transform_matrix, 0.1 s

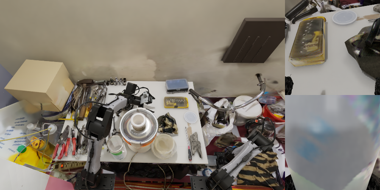R 190 -484 44, 20 10 -97, -98 0 -20, 70. L 437 -2 425, 1 -90 -43, -99 6 -15, 93. Camera -102 35 1326, 56 3 -82, 3 -100 -2
right matrix: 0.025 -0.980 0.199 0.190 -0.995 -0.005 0.101 -0.484 -0.098 -0.201 -0.975 0.044; gripper: 0.070
left matrix: -0.161 -0.987 0.008 0.437 -0.429 0.063 -0.901 -0.002 0.889 -0.149 -0.434 0.425; gripper: 0.093

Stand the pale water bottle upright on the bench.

right matrix: 0.033 -0.981 0.191 0.176 -0.991 -0.008 0.130 -0.478 -0.126 -0.194 -0.973 0.095; gripper: 0.055
left matrix: -0.162 -0.987 0.009 0.437 -0.429 0.062 -0.901 -0.002 0.889 -0.149 -0.434 0.425; gripper: 0.094
